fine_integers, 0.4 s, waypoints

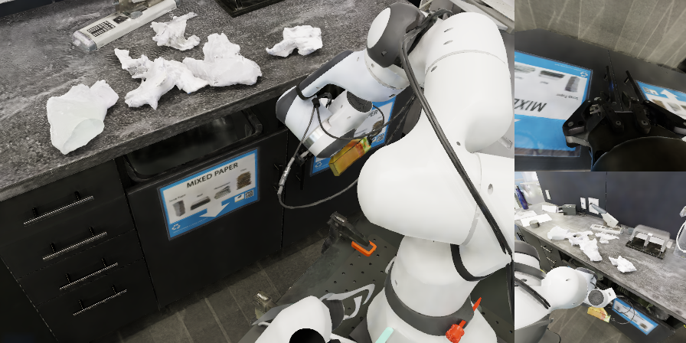R 519 -361 -288, 41 -2 -91, 1 100 -2, 47. Camera -95 453 812, 46 -47 -75, -71 -70 0
51933,-36142,-28812,102,27146,-299,4742

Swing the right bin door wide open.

52118,-36100,-28984,143,27309,-38,24
